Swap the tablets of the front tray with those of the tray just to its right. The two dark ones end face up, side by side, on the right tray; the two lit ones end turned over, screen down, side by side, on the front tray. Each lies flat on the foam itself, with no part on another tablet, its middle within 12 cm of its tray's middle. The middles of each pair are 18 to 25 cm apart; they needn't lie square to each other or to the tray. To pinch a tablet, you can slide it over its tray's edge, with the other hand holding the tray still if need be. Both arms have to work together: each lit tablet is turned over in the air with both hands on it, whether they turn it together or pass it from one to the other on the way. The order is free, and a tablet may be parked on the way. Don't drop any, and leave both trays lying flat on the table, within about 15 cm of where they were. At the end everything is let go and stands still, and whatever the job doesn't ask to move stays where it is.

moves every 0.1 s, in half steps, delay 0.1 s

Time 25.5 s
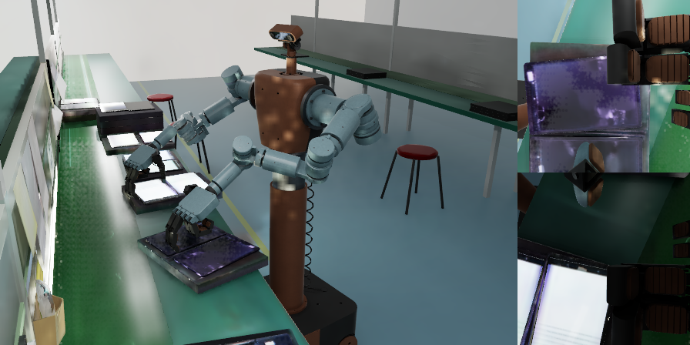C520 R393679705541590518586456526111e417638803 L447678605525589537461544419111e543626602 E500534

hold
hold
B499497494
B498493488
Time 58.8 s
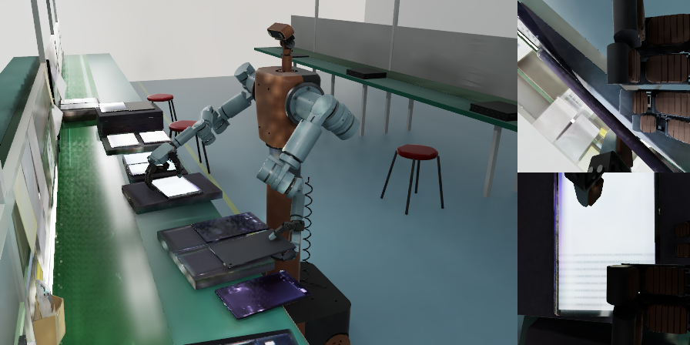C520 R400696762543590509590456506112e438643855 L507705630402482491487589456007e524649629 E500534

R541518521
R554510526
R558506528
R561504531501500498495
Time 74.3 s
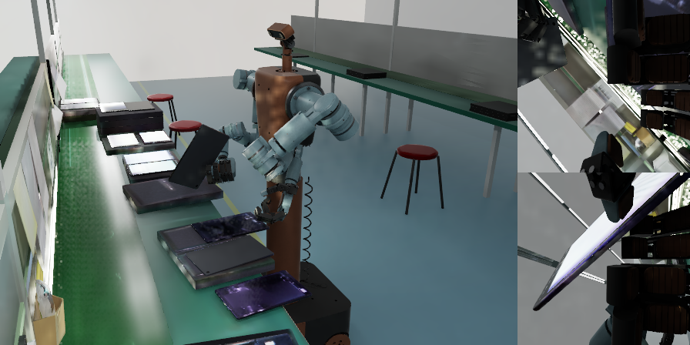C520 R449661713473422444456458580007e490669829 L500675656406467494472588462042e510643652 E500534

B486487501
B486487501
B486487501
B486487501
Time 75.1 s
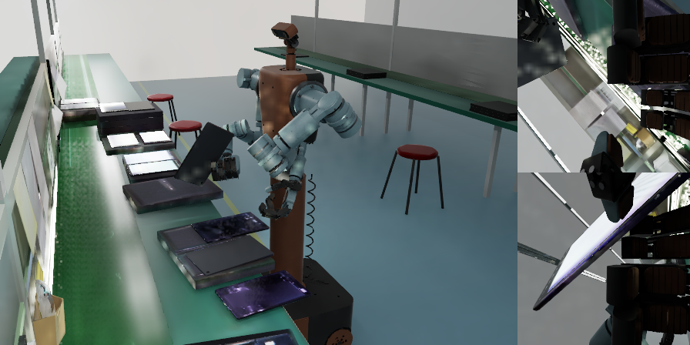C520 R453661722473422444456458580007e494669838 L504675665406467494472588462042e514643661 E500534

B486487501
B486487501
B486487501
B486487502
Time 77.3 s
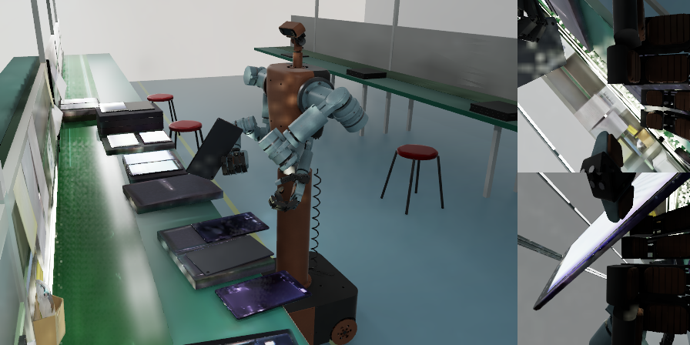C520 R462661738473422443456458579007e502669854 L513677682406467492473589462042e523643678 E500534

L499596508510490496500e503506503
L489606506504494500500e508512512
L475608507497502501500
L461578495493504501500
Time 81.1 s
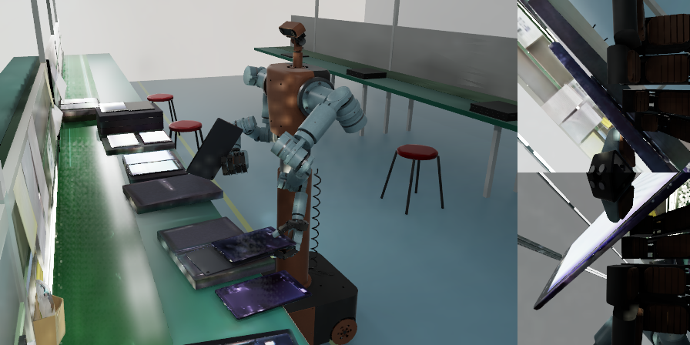C520 R462661738473422443455458579007e501669854 L509704635406469484477589460009e535633642 E500534

hold
hold
hold
L500498500500500500540
L500500500500500500540
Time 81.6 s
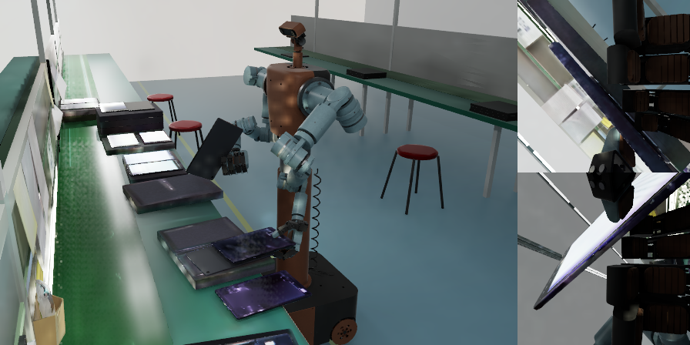C520 R462661738473422443455458579007e501669854 L509704635406468484477589460021e535633642 E500534

L500500500500500500536
L500500500500500500516
L500500500500500500507
hold
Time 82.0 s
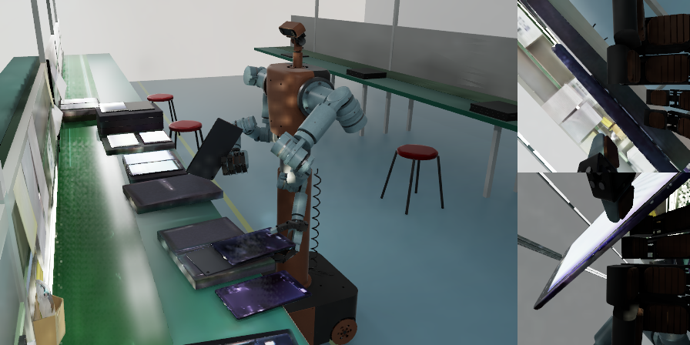C520 R462661738473422443455458579007e501669854 L509704635406468484477588460055e535633642 E500534

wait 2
L504500502
L509500504
L536500522
L564500540
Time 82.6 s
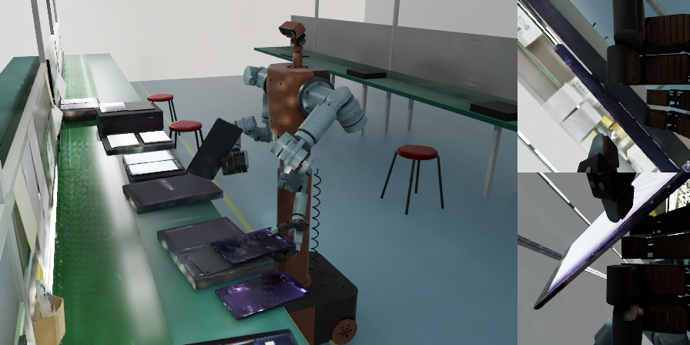C520 R462661738473422443456458579007e501669854 L512703637407467484476588459055e536636644 E500534

L579492550503498497500
L584484553506494496500
L558444537518482493500
L533406520531470489500e503452456
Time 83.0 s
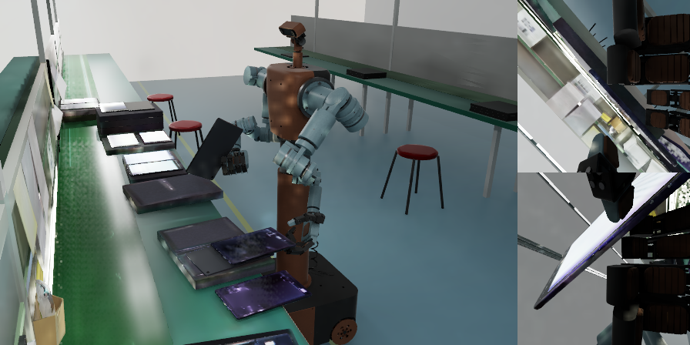C520 R462661738473422443455458579007e501669854 L528697647407472475482592464057e538638645 E500534

L505384513536466491500e499428445
L493378517540464493500
L469390543543472501500
L450404568546478509500
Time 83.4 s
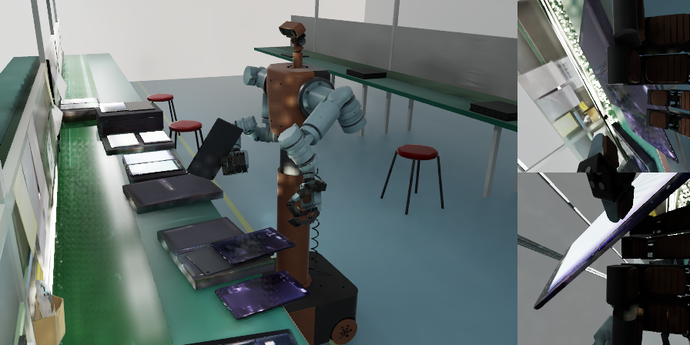C520 R462661738474422443455458579007e501669854 L528673652416490446494599490057e535625638 E500534

L440410581549482512500
L435412586548482514500
L437414586548482514500e458480532
L437416586547484513500e459496541
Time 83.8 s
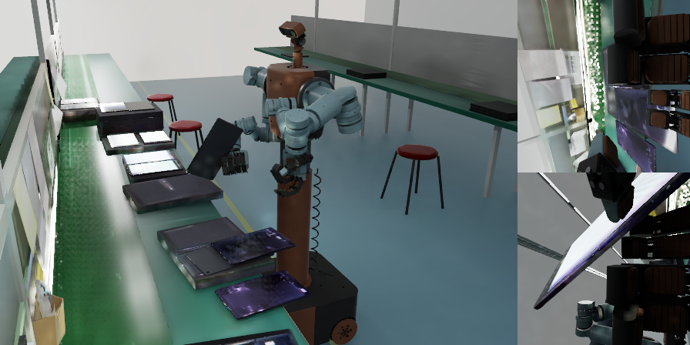C520 R462661738474422443455458579007e501669854 L515654670425504434483596525057e527614641 E500534

L439418592549482512500
L437416591549482512500
L438414589549484512500e458488552
L441416588547484513500e457500564
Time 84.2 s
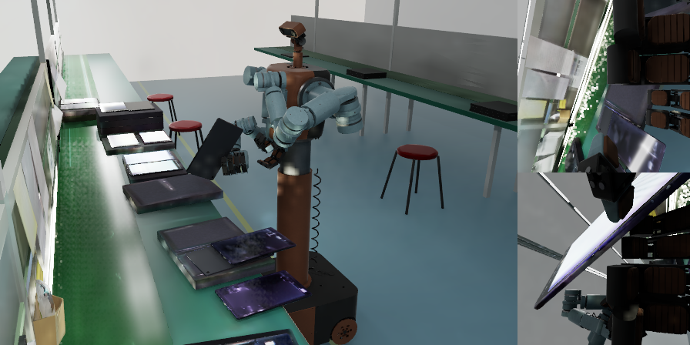C520 R462661738474422443455458579007e501669854 L502636690433523429470579554057e520610649 E500534

L441418592549484512500
L443418589550484510500
L451438594553482509500e473520563
L459462600555484508500e478554571
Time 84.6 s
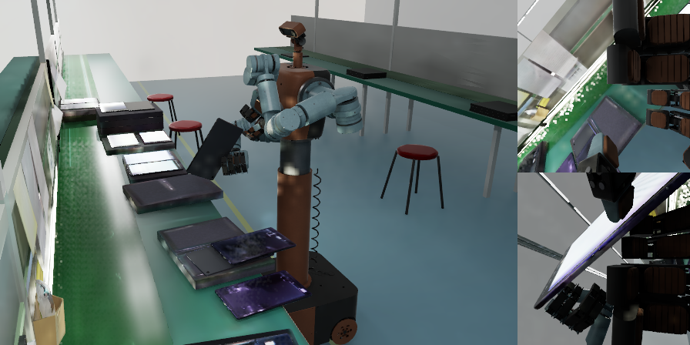C520 R462661738474422443455458579007e501669854 L489620710440544434455550574057e514612660 E500534

L475488600557488505500
L485504591554488501500
L494506556532492501500
L498504525515496500500e505534530
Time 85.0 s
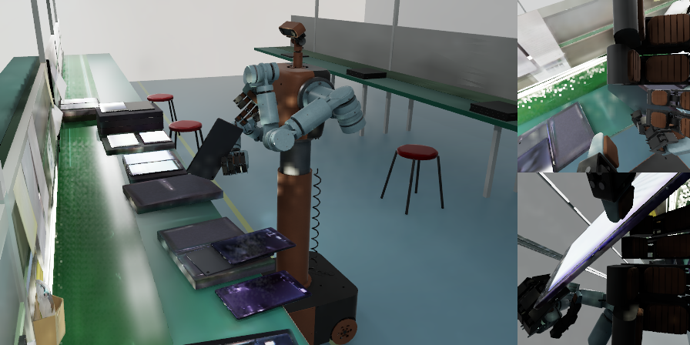C520 R462661738474422443455458579007e501669854 L485619727444564448448522583057e513623669 E500534

L499502508506500501500e501518524
hold
hold
hold
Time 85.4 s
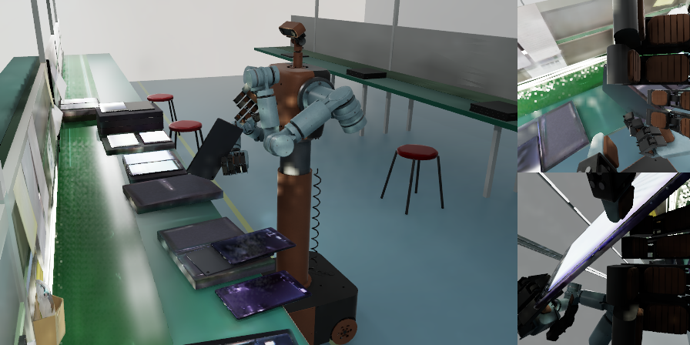C520 R462661738474422443455458579007e501669854 L485619729444566450447519583057e513626673 E500534

hold
L496500505
L490500509
L468498530
L449496548
L446516540
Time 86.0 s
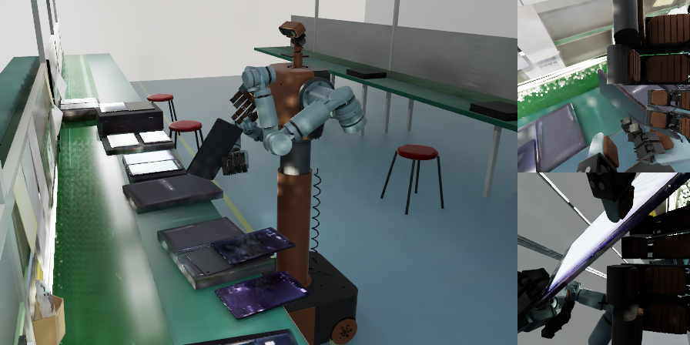C520 R462661738474422443455458579007e501669854 L478619734444565450447519583057e513627676 E500534

L446534525e505522535
L451556507e515538522
L457568495
L462568488
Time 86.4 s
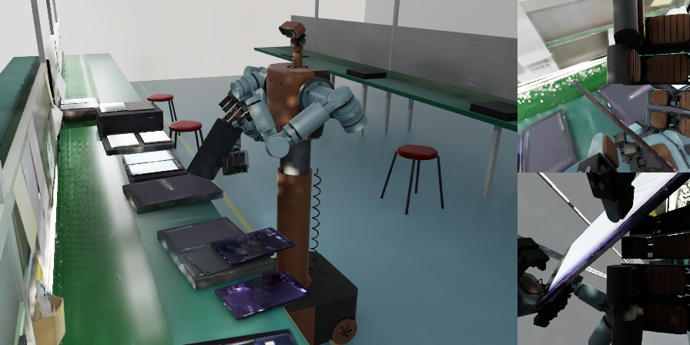C520 R462661738474422443455458579007e501669854 L467628737442565450448518584057e515632680 E500534

L467560490
L481540494
L493520497
L496506498
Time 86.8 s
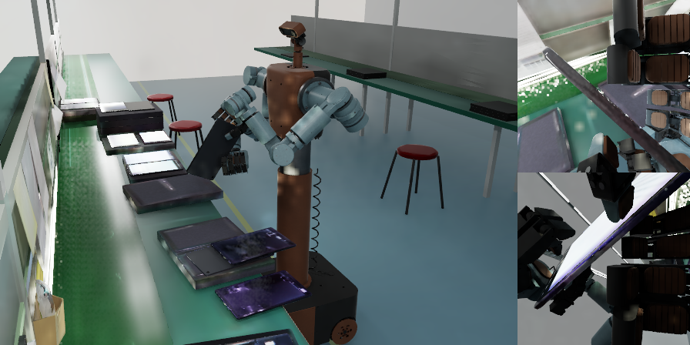C520 R462661738474422443455458579007e501669854 L462637736443565450448518583057e518637679 E500534

hold
hold
hold
L500500500498500499460
L500500500498500499460
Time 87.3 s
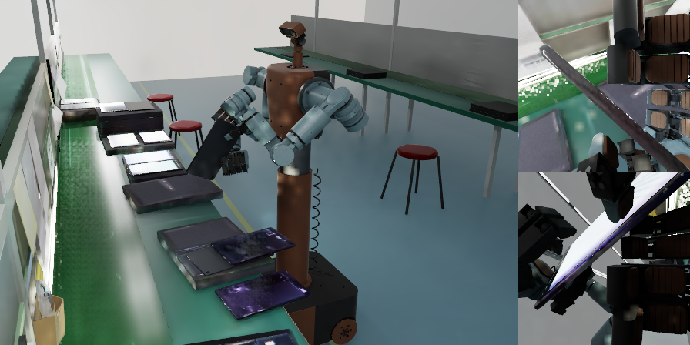C520 R462661738474422443455458579007e501669854 L462638736443565450448519583021e518637679 E500534

L500498500500500500482
L500500500500500500483
L500500500500500500494
hold
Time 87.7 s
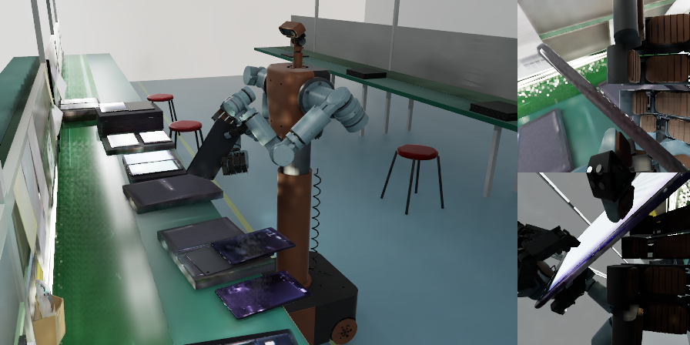C520 R462661738474422443455458579007e501669854 L462638736443565450448519583007e518637679 E500534

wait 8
R501498498500500500540
R500498500500500500540
R500500500500500500524
hold
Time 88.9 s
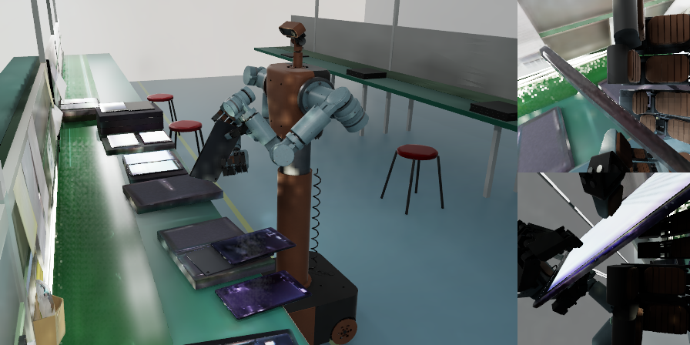C520 R462660738474422444455458579040e501669854 L462638735444566449448520583007e518637679 E500534

hold
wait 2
R503502503
R505502504
R517514520
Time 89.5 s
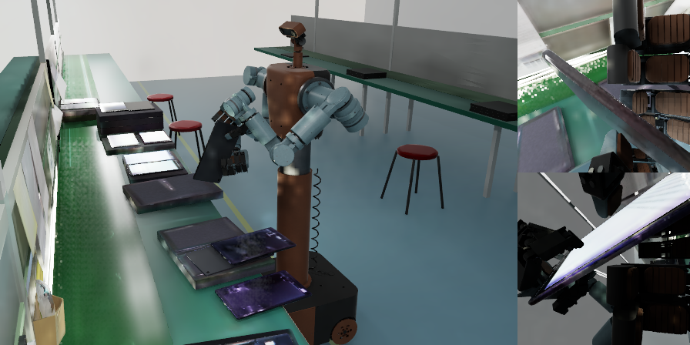C520 R462660738474422444455458579040e503669856 L462638735444566449448520583007e518637679 E500534

R530526537
R528530547507500503500 L499500497496502498497
R522528551512498507500 L499502493494504499497
R484508543528494521500 L503506473478512495497
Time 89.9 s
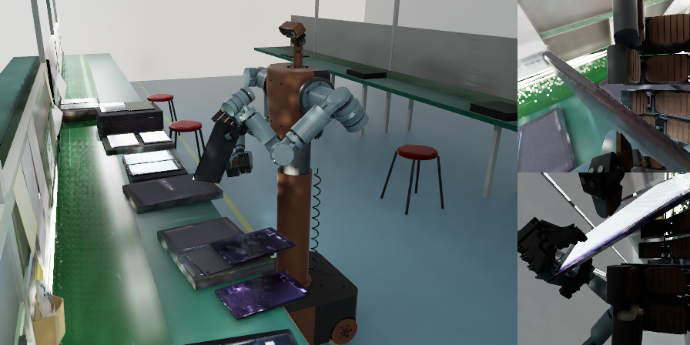C520 R468665747477423441456454577043e503669860 L462638735444565449449521583007e517634678 E500534

R450492535543492532500 L504512454463522491497
R428472530547492537500 L505516441452528490497
R425470527551492539500 L508522434445532487500
R422466525550490541500 L510524430443532487500
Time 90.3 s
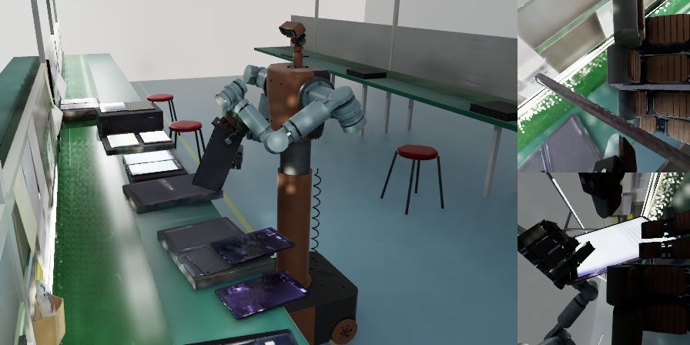C520 R455664755498448414469419550043e486666855 L464642723436550442469553579005e512625677 E500534

R421466527550490541500 L510524430445532487500e483456519
R421468527551490539500 L514530430444532489498e491476520
R423470528551490539500 L520536432444532489498
R433496535537494542500 L526554433443532495498
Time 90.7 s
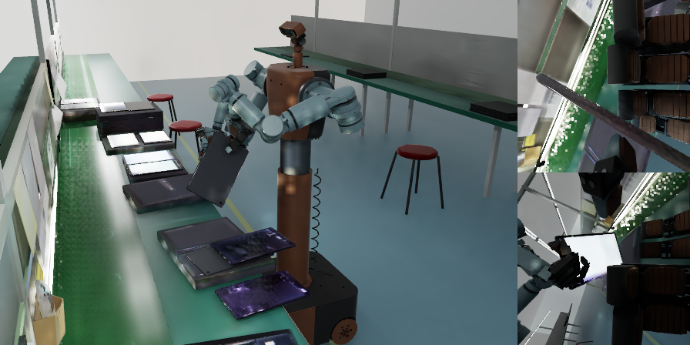C520 R438658762516487402493401512043e465656847 L467649708424531443492583555005e511619677 E500534

R446524540521494542500 L534570436443532502498
R467556547508494536500 L539582440443534506498
R482570547497496532500 L540586441445536507498
R492554534498498519500 L542588442445538507498
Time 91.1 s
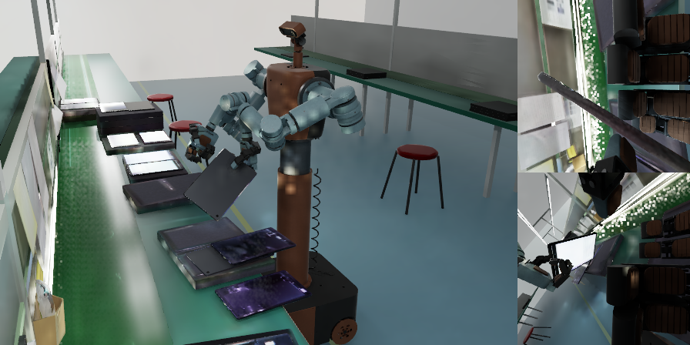C520 R430666770522499402521402506043e460654855 L474666695410505457498599516005e515625673 E500534

R498530519501498509500 L542590442442536508498
R499510506 L541588444444536509498
R498504504 L543588444444538509498
L539580449449532507498
